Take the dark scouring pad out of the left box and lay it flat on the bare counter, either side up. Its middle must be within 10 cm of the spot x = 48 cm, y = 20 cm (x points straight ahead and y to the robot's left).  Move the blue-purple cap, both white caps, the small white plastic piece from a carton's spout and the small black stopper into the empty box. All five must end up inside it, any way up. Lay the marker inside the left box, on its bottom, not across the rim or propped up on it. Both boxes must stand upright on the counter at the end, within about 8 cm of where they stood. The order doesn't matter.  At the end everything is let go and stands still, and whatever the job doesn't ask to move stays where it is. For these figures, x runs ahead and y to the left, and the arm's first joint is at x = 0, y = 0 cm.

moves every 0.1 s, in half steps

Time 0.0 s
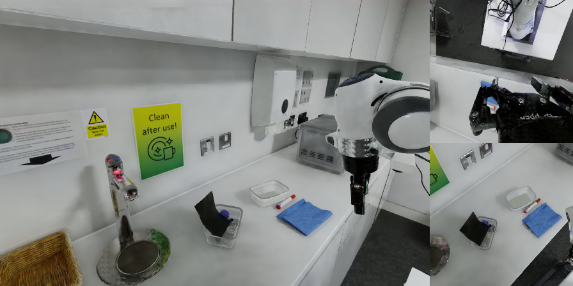C520 R603588370529596503441521422087e674511292

R472502513503510502500
R444504523507520504500
R431504528509524504500
R414504534508530506500
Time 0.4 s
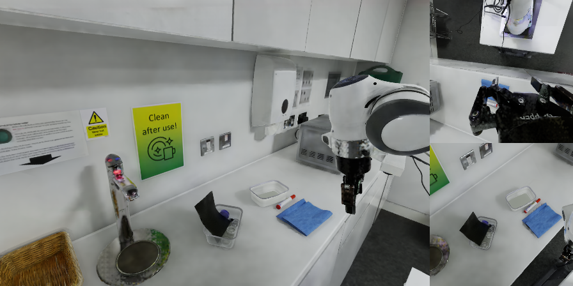C520 R598589372528596506435523428087e671510294

R407502538508534506500
R400500541507536507500
R396500543507538507500
R393500544507538507500
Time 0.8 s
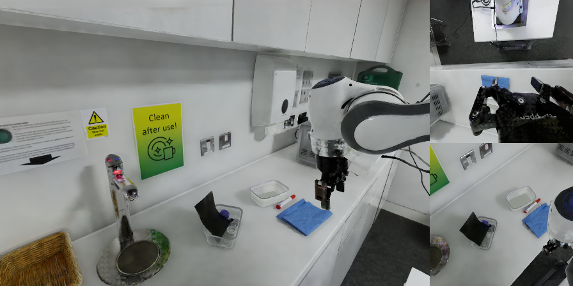C520 R586590378526596507424525440087e662507301

R393500544507538507500
R391500545507538507500
R391500545507538507500
R392500546507538507500
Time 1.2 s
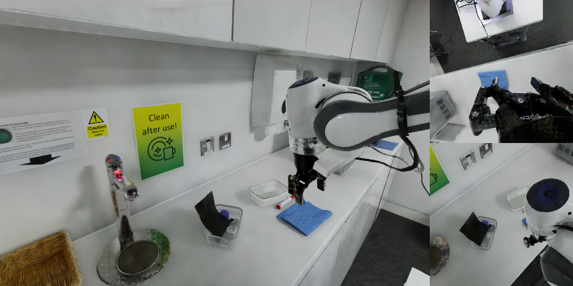C520 R572591382524597507414525456087e652505310

R394500550510538507500
R395500552510538507500
R398500555511536505500
R398500555512536503500
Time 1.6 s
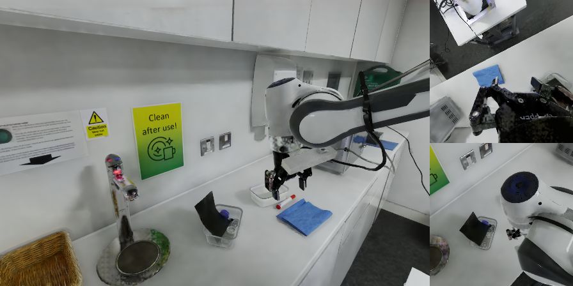C520 R558592387522597508406523474087e643505320

R397500556514536504500
R396500555514536504500
R396500555513536506500
R394502554513536506500
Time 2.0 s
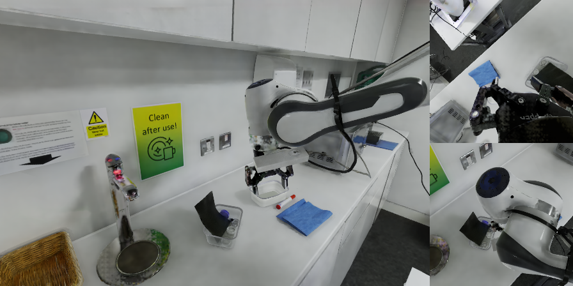C520 R547593393520597510403521490087e636507329

R395502552511536505500
R394502550511536505500
R394500550512536503500
R398500547511536502500
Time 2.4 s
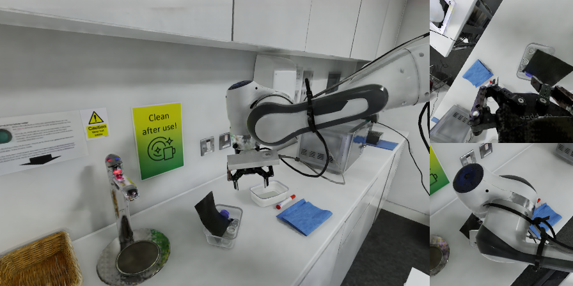C520 R532595399518598513402517508087e627512339

R398500547511538502500
R399500550511538502500
R403500551511538502500
R427498540509528501500
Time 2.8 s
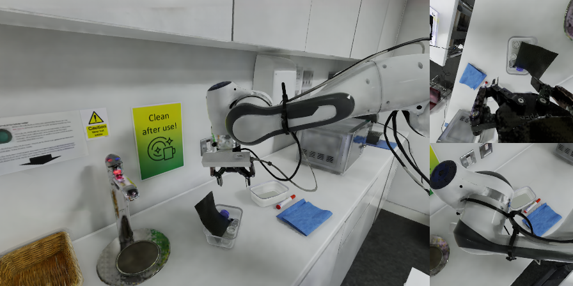C520 R519595404518597515404513526087e616520347

R436498539507524500500
R443496534507522500500
R446492534507522500500
R451494530507520500500
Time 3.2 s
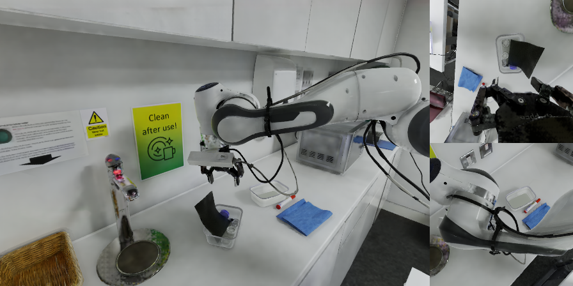C520 R510596408518597516408511537087e608528351

R458494527507516500500
R464496524506514499500
R471494522506512499500
R478492519506510499500
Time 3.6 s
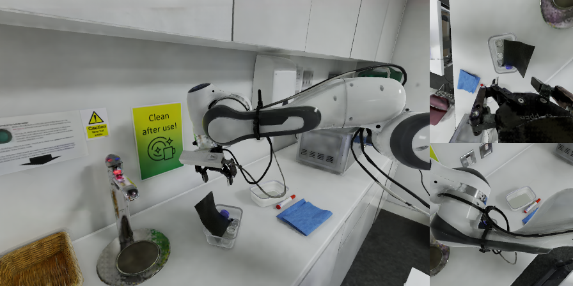C520 R505597410518597516410509542087e602533352

R479492517506510499500
R482492517506510499500
R482492517506510499500
R487494515504508498500
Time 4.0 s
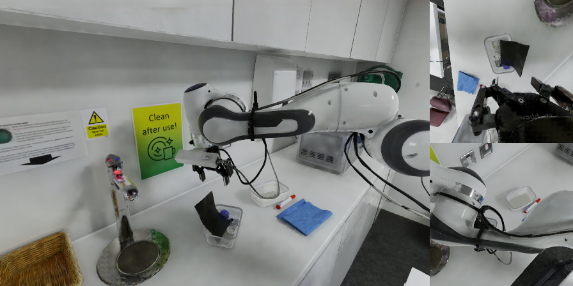C520 R502597411517597517411508546087e600537353

R492494512504506498500
R496492509
R499492509
R502490508
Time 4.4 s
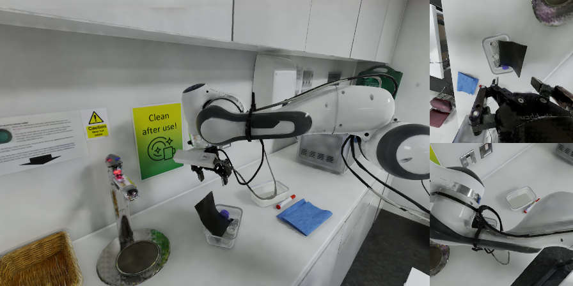C520 R501597412518597517412508547087e598539353

R502490508
R500492507
R499496504
hold
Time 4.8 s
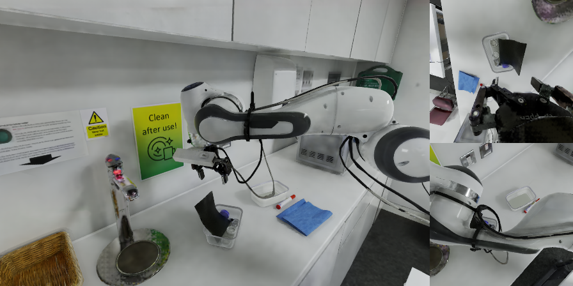C520 R501596412519597518412508548087e597540353

hold
hold
hold
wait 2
R500528507496498495500
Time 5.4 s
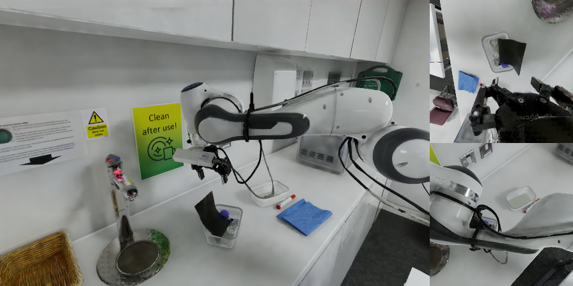C520 R501596413519597518413508548087e596541353

R500558514494496491500
R497568519494494491500
R495574521496492492500
R498566518496494495500
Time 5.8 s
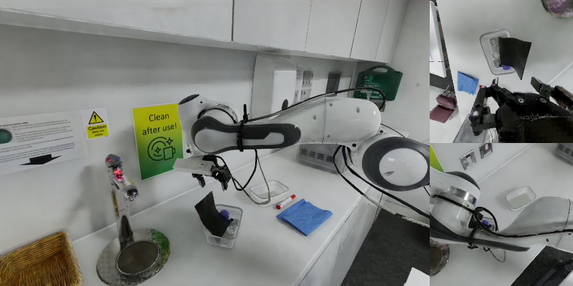C520 R502604414523596516413513548087e594545355

R502558516498494499500
R504552515499494502500
R505544513499494502500
R511538509499494502500
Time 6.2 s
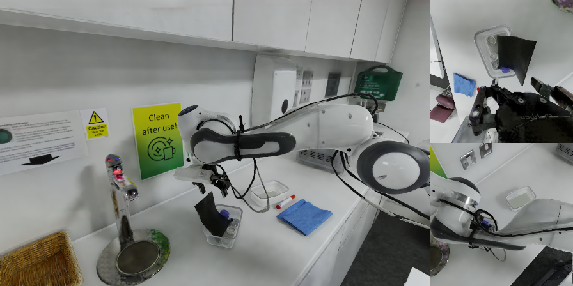C520 R502613416525596515413515547087e593548356

R510526507499494502460
R507516504499494502460
R508508503499496502460
R506502502501496503460
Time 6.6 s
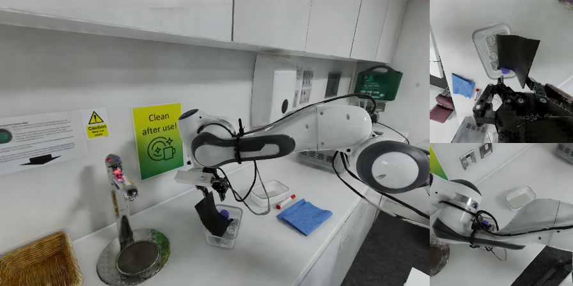C520 R503616417525596515413515547059e594548356

R506502502501496503460
R506502502501496503460
R510502499499496502460
R512502496498496499465
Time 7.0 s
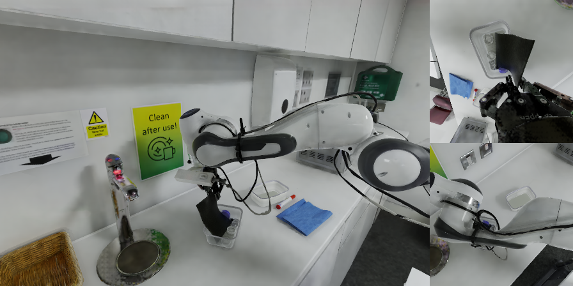C520 R502615418523596516413513547020e595546356

R510504492497496498475
R507508490497498498485
R501508491498498499493
R499508494497500501494
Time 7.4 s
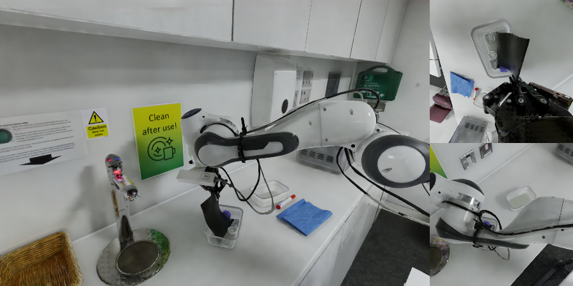C520 R504615417524596516412514545005e596544356

R498506496497500501495
R497506498
R497506498
R497506498
R497506498
R496488495
R497468493
R504430491502502508495
R511390488506502516495
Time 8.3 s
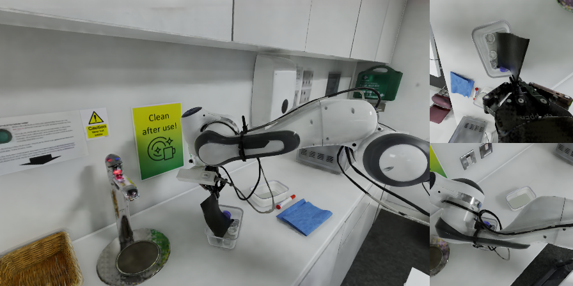C520 R503613417522596516412513545005e597543356

R515386488508502517495
R522402488507502514495
R522438488505502511495
R516472491504504505495
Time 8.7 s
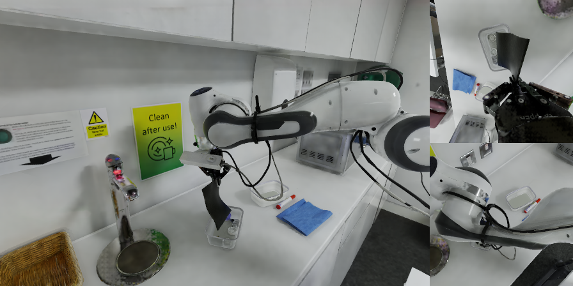C520 R504599416515597519411505544005e603534353

R511490495
R507496497
R504494498
R503490499
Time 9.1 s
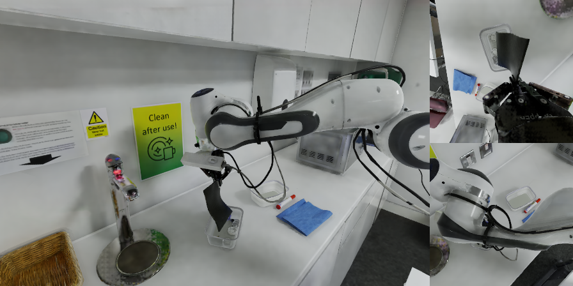C520 R505600416515597519411505545005e604532353

R503486499
R503488499
R502492501
hold
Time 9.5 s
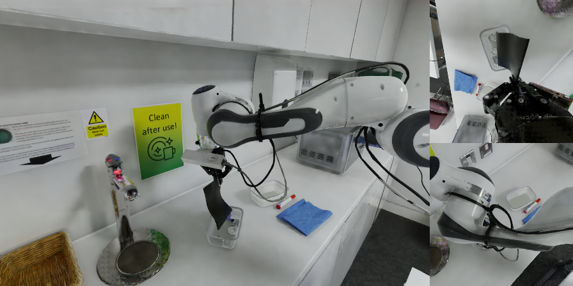C520 R505598415514597520411504546005e605531352

hold
R499504502
hold
hold
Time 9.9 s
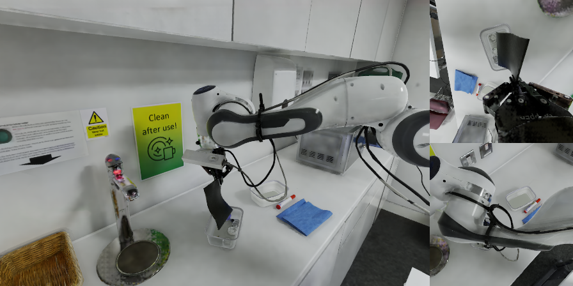C520 R506598415515597520412504547005e605531352

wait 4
R509496489501490491495
R523490480504482483495
R541484467506472473495
R557476461510464463495
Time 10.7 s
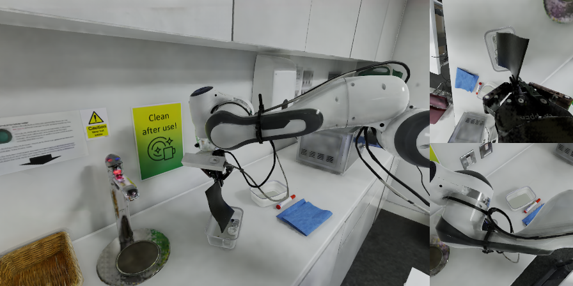C520 R507598412518596521409509540005e604531351

R567474461513460458495
R572474461515458457495
R572484464516458455495
R572490469516458455495
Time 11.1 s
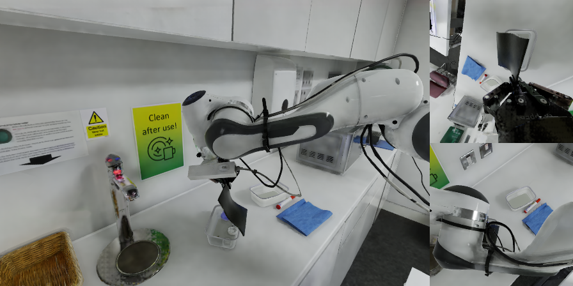C520 R514597405531590530406525523005e605527346

R571502470516458455495
R567508473513456456495
R566516474513456456495
R563522475515456457495
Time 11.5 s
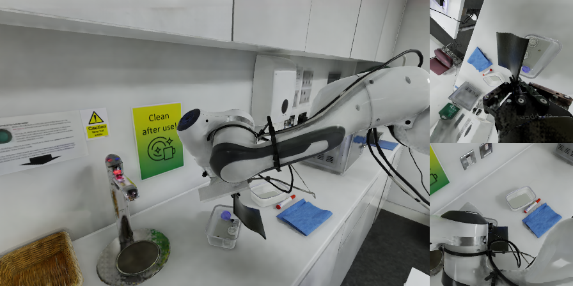C520 R520600400540583539409540509005e606524342

R561526474516456455495
R557528473515456457495
R554528474515454457495
R551526474515454457495
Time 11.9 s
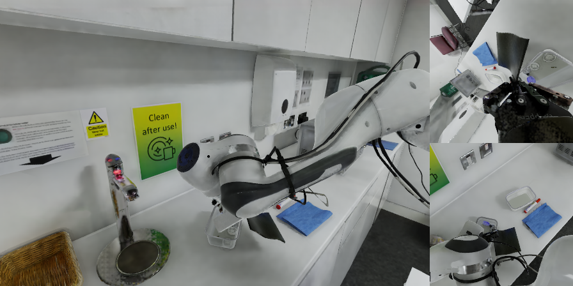C520 R529609394547571552420559493005e607523338

R549528473515454457495
R549530470515454460495
R545532472515454460495
R538532475514452461495
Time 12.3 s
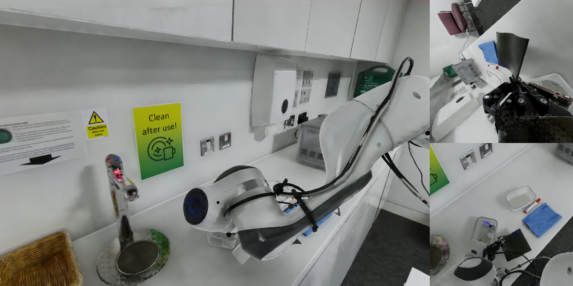C520 R535616389550560563433573483005e607522335

R527538485511460469495
R514538493507468478495
R503534499507476486495
R494528506505482489495
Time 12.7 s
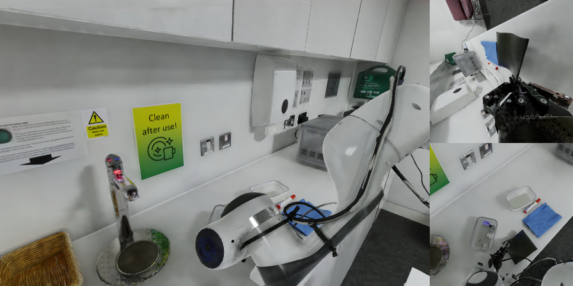C520 R541624386548552571446581478005e607522333

R487524505504484493495
R482522505505488496495
R479518505504488498495
R478516507506490499495
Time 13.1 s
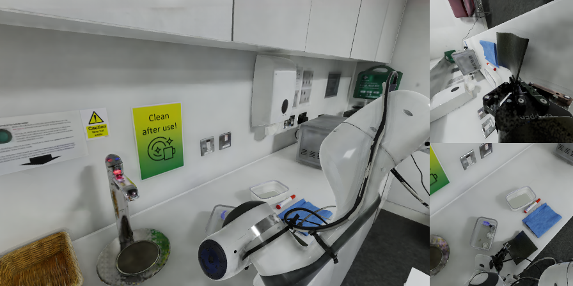C520 R542629386547550572450583476005e605523334

R478514507506490502495
R478510507506492502495
R478510507506492502495
R478508507506492502495
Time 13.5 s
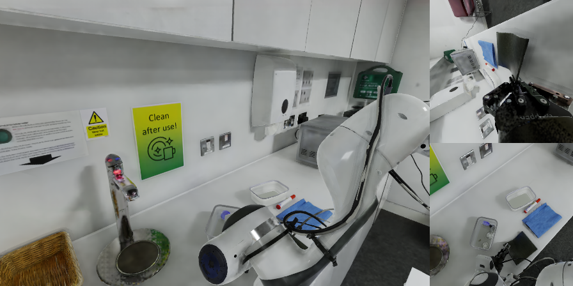C520 R542631386547550572450583475005e604524334

R477506509506492502495
R477502509506492502495
R477498509506492502515
R476498508506492502515
